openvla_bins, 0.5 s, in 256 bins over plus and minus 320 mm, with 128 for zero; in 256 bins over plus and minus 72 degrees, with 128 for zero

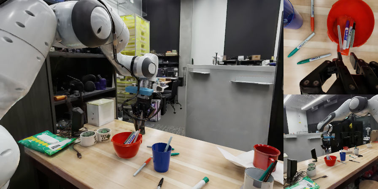R -6 141 864, -15 99 1, -85 -14 51, 25. Camera 437, 0 -98 -19

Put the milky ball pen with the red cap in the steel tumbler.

126 133 126 128 128 128 75
